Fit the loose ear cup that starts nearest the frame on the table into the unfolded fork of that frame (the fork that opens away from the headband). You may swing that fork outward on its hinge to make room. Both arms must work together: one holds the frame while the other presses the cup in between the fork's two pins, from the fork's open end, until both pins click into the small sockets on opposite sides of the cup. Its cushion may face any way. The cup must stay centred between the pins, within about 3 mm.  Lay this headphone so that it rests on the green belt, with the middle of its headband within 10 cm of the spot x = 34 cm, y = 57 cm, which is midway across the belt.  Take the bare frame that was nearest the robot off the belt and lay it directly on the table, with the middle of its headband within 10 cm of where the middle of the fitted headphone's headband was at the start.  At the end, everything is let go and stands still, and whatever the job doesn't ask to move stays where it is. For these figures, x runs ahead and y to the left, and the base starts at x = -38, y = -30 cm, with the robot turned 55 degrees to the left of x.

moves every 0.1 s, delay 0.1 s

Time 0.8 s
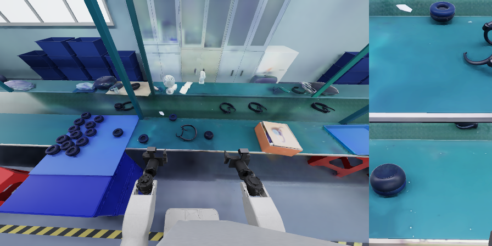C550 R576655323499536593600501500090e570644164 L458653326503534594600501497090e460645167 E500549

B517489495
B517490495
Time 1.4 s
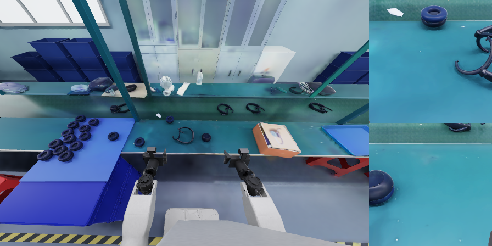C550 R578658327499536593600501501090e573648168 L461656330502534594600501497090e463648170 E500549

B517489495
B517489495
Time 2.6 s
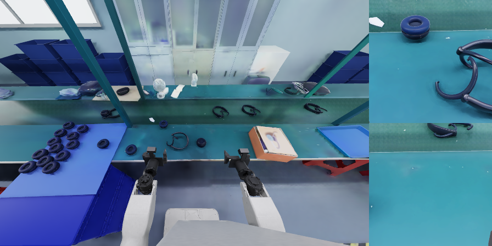C549 R575654322500536593600501500090e569644163 L458652326503534594600501496090e458644166 E500549

B518490495
B518490495
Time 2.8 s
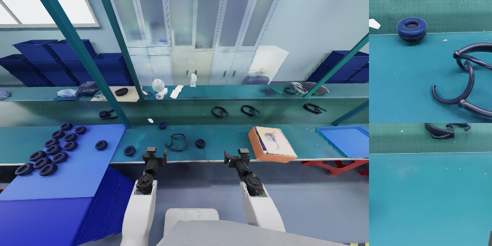C549 R576653325500536593600501500090e570643166 L458652328503534594600501496090e459644169 E500549

B517489496
B517489496
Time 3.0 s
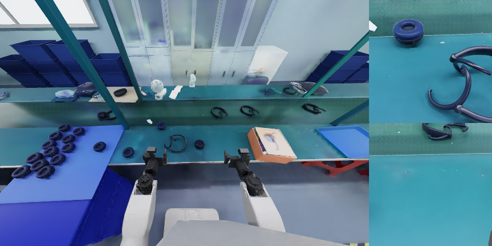C549 R574655323501536593600501498090e565644164 L456653329505534594600501495090e454645169 E500549

B517489495
B518490495
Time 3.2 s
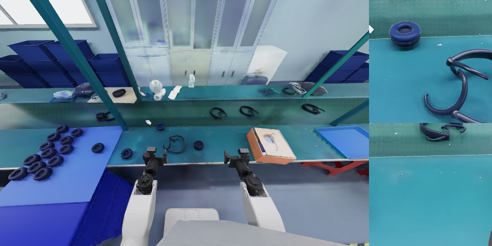C550 R576655322499536593600501500090e571645163 L459653325503534594600501497090e460646166 E500549

B518490495
B518490495
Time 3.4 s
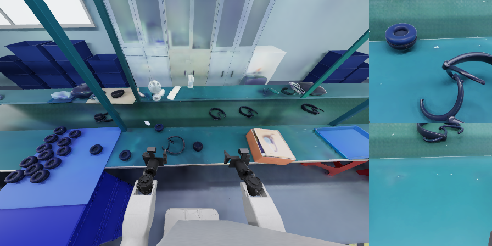C549 R572652325499536593600501500090e567641166 L455650328503534594600501497090e456642169 E500549

B518490495
B517489495
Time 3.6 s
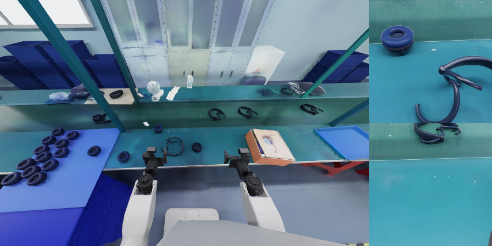C548 R574651328499536593600501500090e568640169 L456649331503534594600501496090e457641172 E500549

B517489495
B517489496
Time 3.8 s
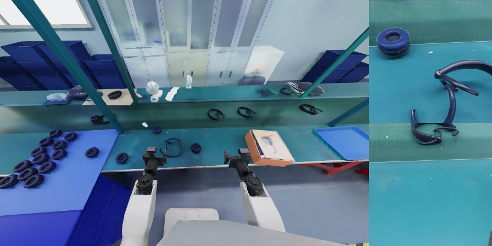C549 R578654321499536593600501500090e573643162 L461652324503534594600501497090e462644164 E500549

B518490495
B518490495
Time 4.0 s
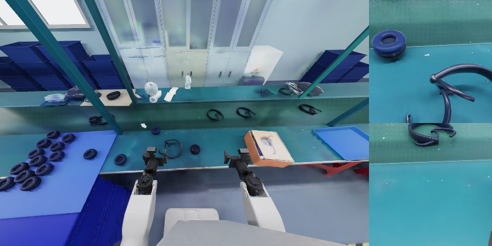C549 R577652325500536593600501500090e571641166 L460650328503534594600501496090e461642168 E500549

B518490495
B518490495
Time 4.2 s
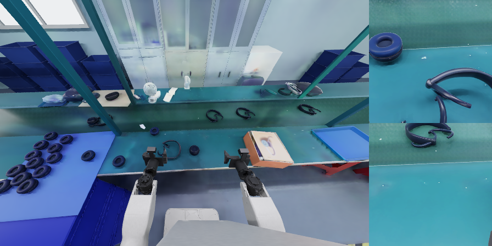C549 R574657324499536593600501501090e570646165 L457655326502534594600501497090e459647167 E500549

B518490495
B517490496
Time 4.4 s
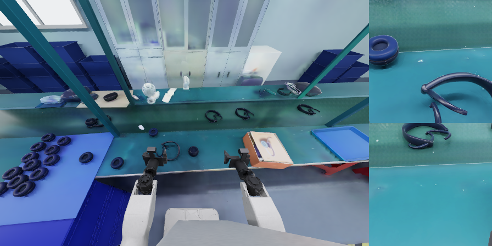C549 R576654326499536593600501501090e572643167 L459652328502534594600501497090e461644168 E500549

B517489496
B517489495
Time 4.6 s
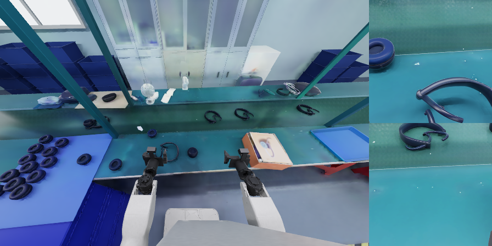C549 R575654326498536593600501501090e571643167 L458652328502534594600501498090e461644169 E500549

B518489495
B518490495
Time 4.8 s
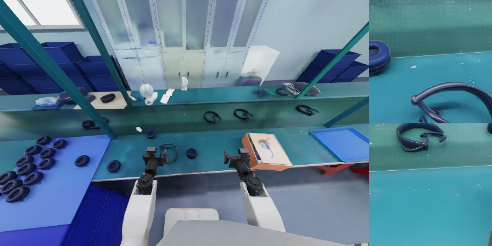C549 R575654326499536593600501501090e571643167 L458652328502534594600501497090e461644169 E500549

B518490495
B518490495
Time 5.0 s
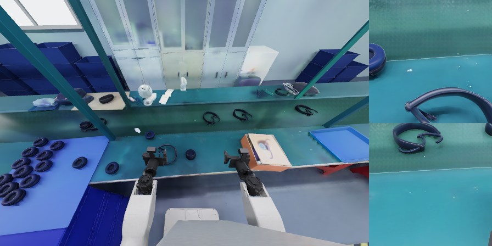C549 R577656324500536593600501500090e571645165 L459654327503534594600501496090e460646168 E500549

B518490495
B517489495
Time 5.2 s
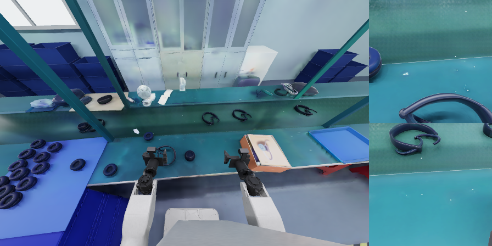C549 R577654325499536593600501500090e572643166 L459652328503534594600501497090e461644169 E500549

B517489496
B517489495
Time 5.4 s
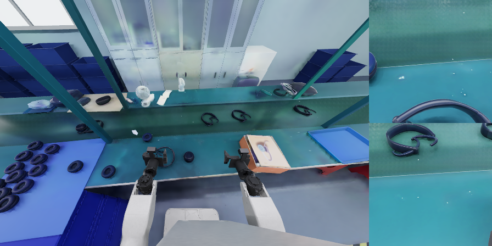C549 R574653324499536593600501501090e569643165 L456651327502534594600501497090e458643167 E500549

B518490495
B518490495
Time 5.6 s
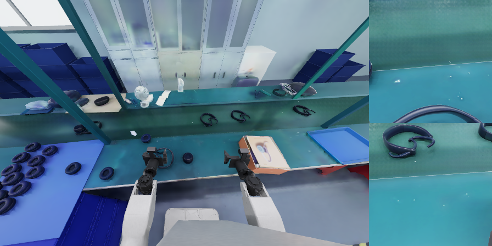C549 R574656326498536593600501501090e571645166 L457654327502534594600501498090e460646168 E500549

B518490495
B518490495
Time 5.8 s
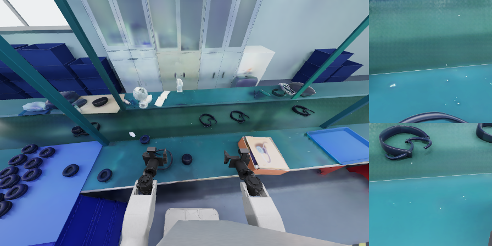C550 R575650321500536593600501500090e569640162 L458649325503534594600501496090e459641165 E500549

B518490495
B518490496
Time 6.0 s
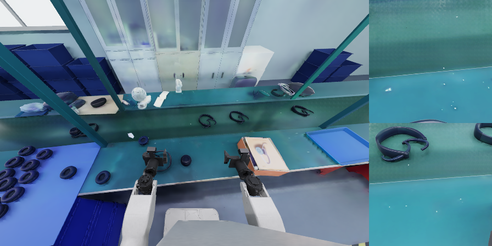C550 R577656321500536593600501500090e571645162 L460654324504534594600501496090e460646165 E500549

B518490496
B517489495
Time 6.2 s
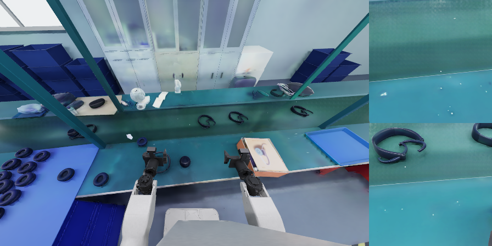C549 R575653325498536593600501501090e572643166 L458652327502534594600501498090e461644167 E500549

B517489495
B517489495
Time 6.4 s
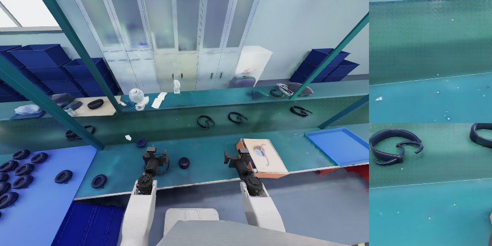C549 R576653325498536593600501501090e573642166 L459651327502534594600501498090e462643167 E500549

B518490495
B518490495
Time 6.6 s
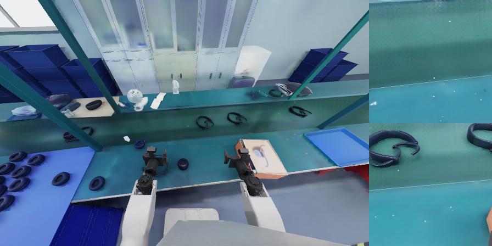C550 R575654325500536593600501500090e569644166 L457653328503534594600501496090e458645168 E500549

B514492497
B509494498
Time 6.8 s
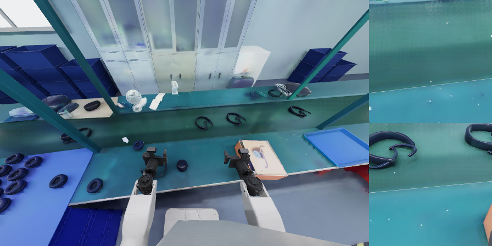C550 R577655324499536593600501500090e571644165 L459653327503534594600501496090e460645167 E500549

B505497499
hold
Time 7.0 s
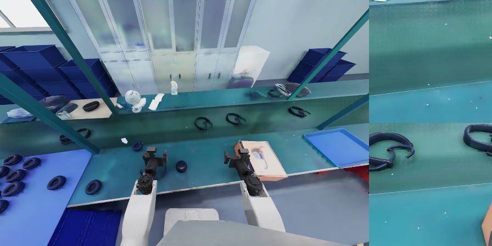C549 R570658321499536593600501500090e564647162 L453656324503534594600501497090e454648164 E500549

hold
hold
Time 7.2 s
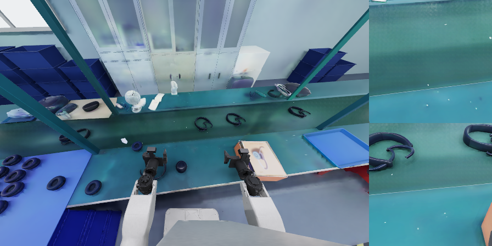C549 R570658321499536593600501500090e564647161 L452656324503534594600501497090e454648164 E500549

hold
R492502499498494498500 L488500500496494498500
R483503498497488495500 L476500500492489496500
R475505497495481492500 L460499501489481493492
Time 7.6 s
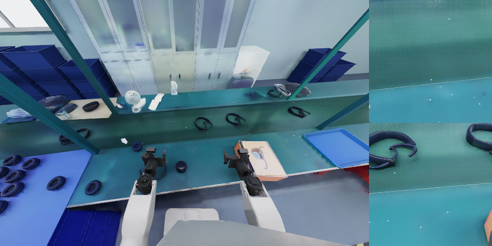C549 R567658320496537593600501505090e567647162 L449658323499539592600500501090e455648165 E500549

R484502498497485493500 L476494504494487495492e511506516
R483502498497484493500 L471494504493485494495e511508524
